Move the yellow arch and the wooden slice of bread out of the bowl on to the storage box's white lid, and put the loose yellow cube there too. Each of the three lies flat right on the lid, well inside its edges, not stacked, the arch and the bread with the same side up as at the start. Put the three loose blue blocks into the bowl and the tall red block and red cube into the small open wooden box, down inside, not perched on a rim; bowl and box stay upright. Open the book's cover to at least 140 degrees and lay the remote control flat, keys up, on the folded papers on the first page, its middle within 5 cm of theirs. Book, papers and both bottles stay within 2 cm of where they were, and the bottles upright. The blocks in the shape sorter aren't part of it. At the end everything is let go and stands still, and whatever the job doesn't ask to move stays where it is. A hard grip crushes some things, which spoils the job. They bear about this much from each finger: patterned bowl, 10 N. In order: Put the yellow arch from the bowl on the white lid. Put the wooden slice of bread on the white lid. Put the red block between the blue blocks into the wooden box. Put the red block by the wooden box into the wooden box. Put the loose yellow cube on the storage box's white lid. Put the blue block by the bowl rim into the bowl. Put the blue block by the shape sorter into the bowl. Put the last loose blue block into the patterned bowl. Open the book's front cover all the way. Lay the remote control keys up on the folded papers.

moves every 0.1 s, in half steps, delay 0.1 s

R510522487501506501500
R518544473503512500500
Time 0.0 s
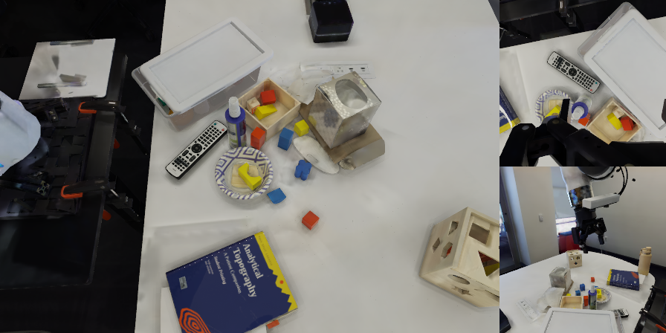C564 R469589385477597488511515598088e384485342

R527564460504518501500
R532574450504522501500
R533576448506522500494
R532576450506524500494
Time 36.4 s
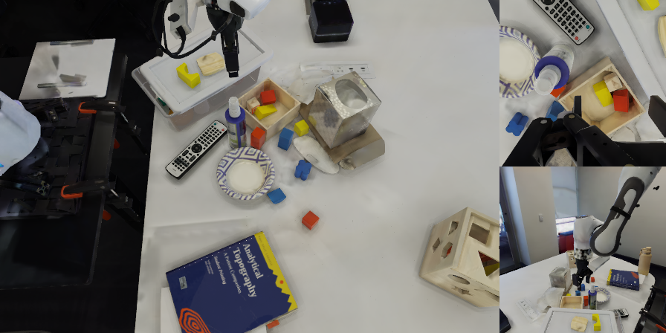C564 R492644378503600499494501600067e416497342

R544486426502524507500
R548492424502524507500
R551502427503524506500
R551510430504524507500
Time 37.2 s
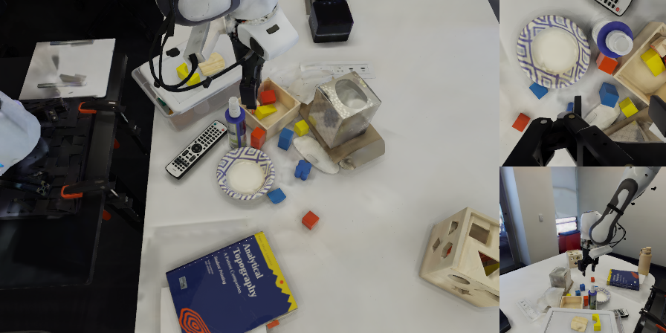C564 R505643354503600498518501598066e419499336

R557548438504524507495
R558550437504524507500
R558550437504526507500
R560550438507526507500
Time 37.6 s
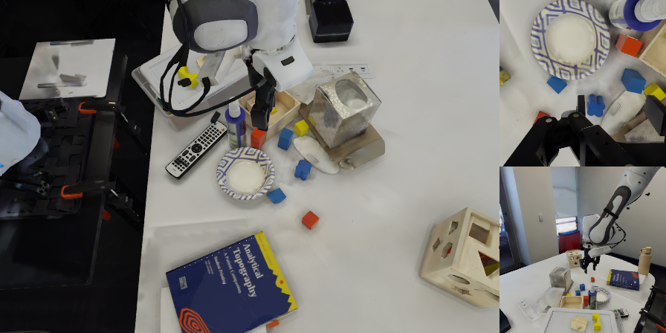C564 R511648343503600497530502595061e425503333

R558550437507526507500
R558550437507524507500
R558550437504522507500
R558550437504520507500
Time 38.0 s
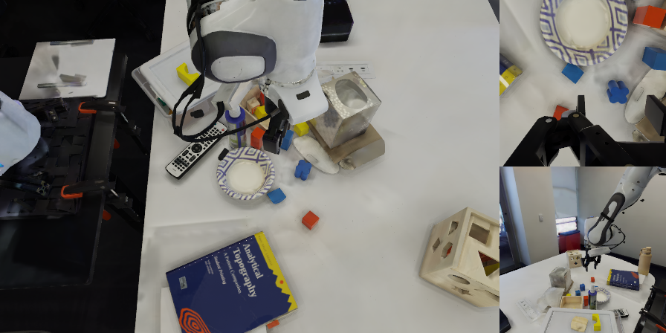C564 R518653331503600498541501591061e430509329

R557552438506518506500
R557554438507518507500
R558556437507520507500
R559556435507520507500
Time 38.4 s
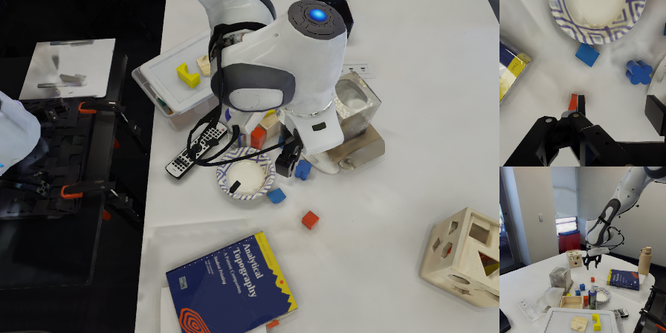C564 R525657321502600497549501587061e436516326

R561558437506524506495
R560560438507526504495
R558562445507532504495
R557564452509536505500
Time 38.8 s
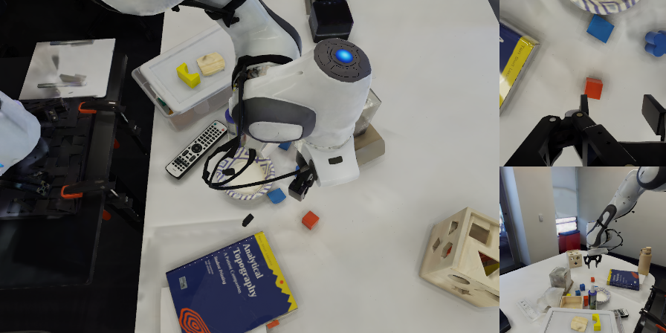C564 R532663310502600497559501581056e441523323

R543552469509528505500
R538556481509520505500
R531558488507512504500
R527558492507510504500
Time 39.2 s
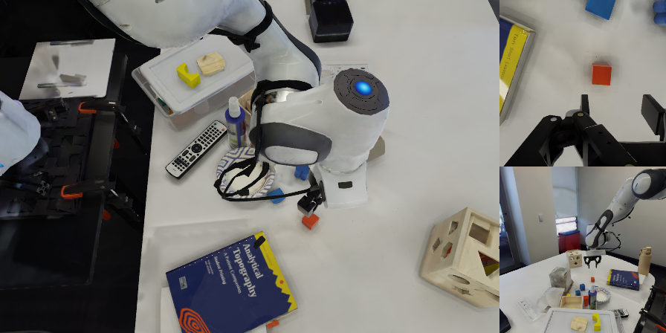C564 R538668305502600497567501574055e444531321

R518550495509508505500
R510546498509506505500
R501542501509504505500
R497540503507504504500
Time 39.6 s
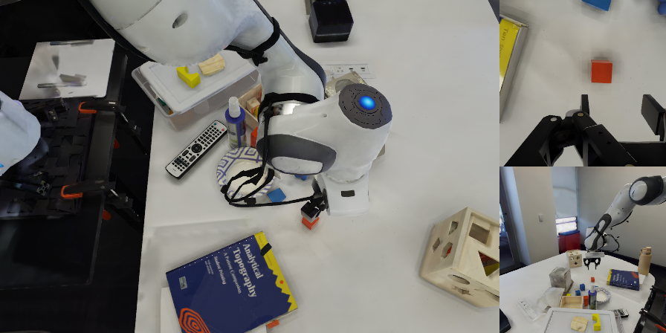C564 R539673304502600497569501573055e446535321

R494538503507504504500
R494536503507504504500
R496536504507504504500
R496536504507504501500
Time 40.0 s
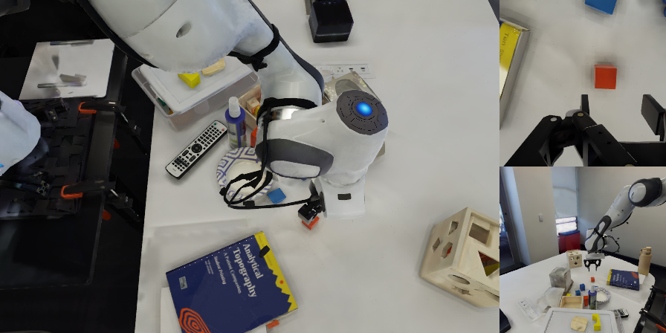C564 R538675304500600497569502573055e447536321

R499532504507502501500
R502528504507502501500
R503524503507502501500
R504522501506502500500
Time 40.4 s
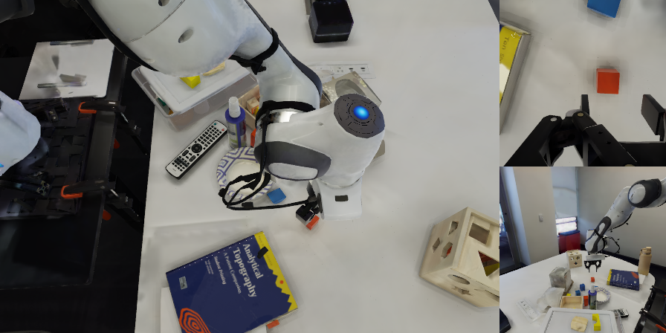C564 R537677304500600497569502573055e447537320

R506520503506502500500
R506520503506502500500
R506518503506502500500
R504514501
R504508501
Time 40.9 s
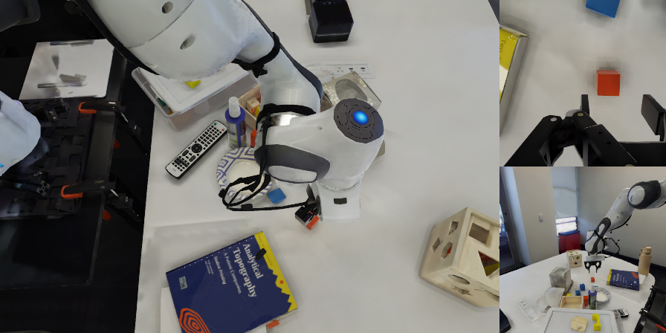C564 R537679304500600498570502571055e448539320

R504502504
R503498506
R500496506
R497496503
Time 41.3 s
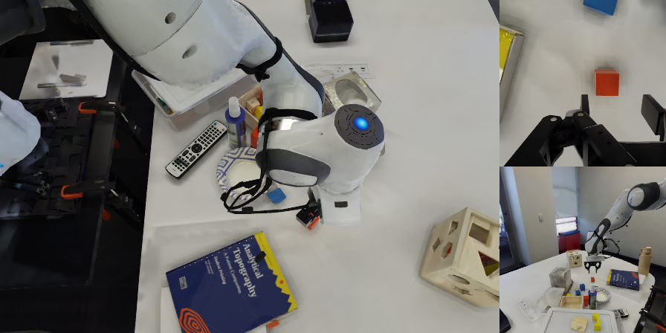C564 R538680304500600499570500572055e448540319

R496498502
R494498500
R494498500
R494498500
R494498500
R494498500
R496498502
R496498502
R496498502
R496498502
R496498502
R496498502
R496498502
R497498500
R507512498500498500500
R518526495500494500500
R520542494500492500500
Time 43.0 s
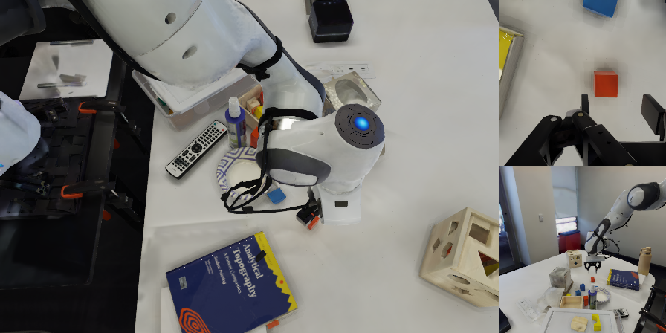C564 R537680304499600500569501572055e448541319

R521554492500492500500
R518562493
R518560493
R520552494
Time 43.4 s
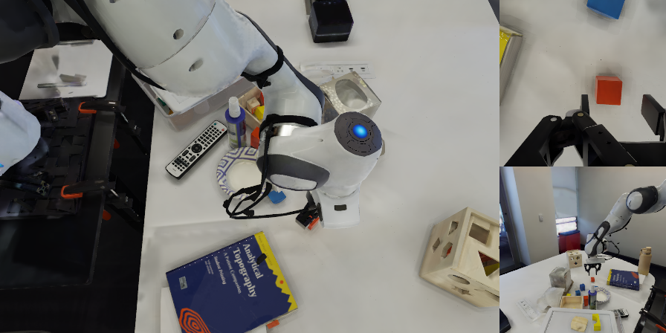C564 R537686304498600500567501574055e449545319

R520542494
R517536494
R515532495
R514530494498500493500
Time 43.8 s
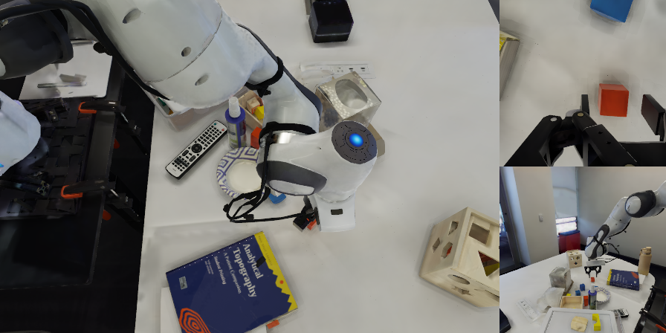C564 R536690304497600500567502574055e450548319

R514530494498500493500
R514530494498500493500
R514526494498500493500
R515520495498500493500
